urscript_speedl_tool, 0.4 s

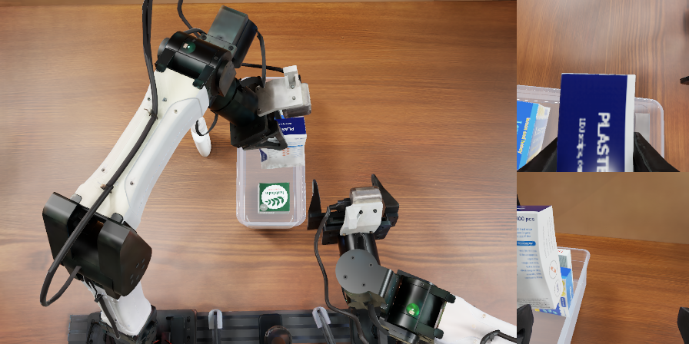R 142 692 199, -8 18 98, 99 -5 9, 94. L 33 675 281, 60 79 -11, 7 -19 -98, 39. Camera 911, 0 95 30, 100 0 0

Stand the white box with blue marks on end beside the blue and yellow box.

speedl(in_tool([0.009, 0.144, -0.007, -0.02, -0.17, 0.04]), a=5) # right
rq_move(0) # right
speedl(in_tool([-0.020, -0.018, 0.004, 0.14, -0.01, 0.19]), a=5) # left
rq_move(161) # left
